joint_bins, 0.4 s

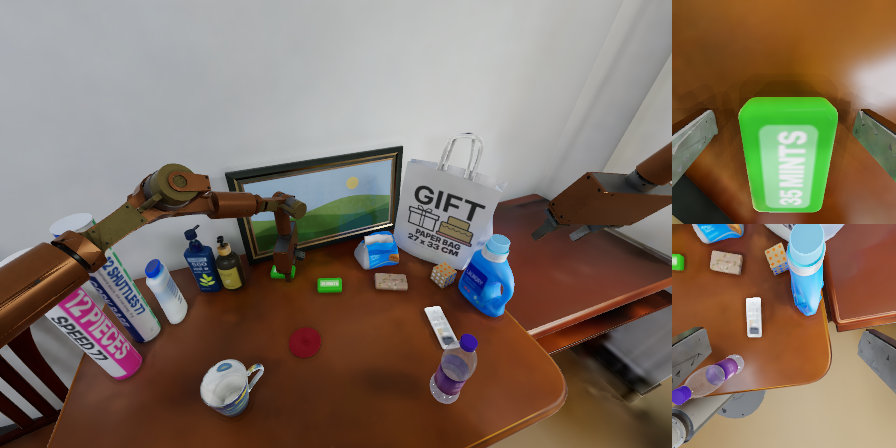R joints 60 33 -62 -109 118 47 39, 496 -446 362, 31 16 -94, 13 -98 -13, 84. L joints -8 96 -137 36 38 64 52, 726 158 21, 0 -1 -100, -100 5 0, 76. Base. Camera 71 2 716, 80 0 -61, 0 -100 0

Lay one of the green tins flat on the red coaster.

128 128 128 128 128 128 128 254 130 129 128 126 128 128 128 227 128 128 128
